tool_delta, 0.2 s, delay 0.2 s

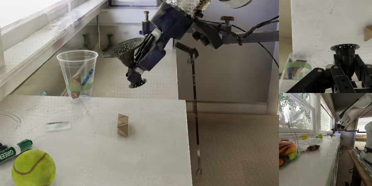R -15 256 775, -59 80 -10, 13 -3 -99, 24. Camera 344, 0 36 93, 100 0 0

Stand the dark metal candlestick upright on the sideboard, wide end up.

R523484522491464490476
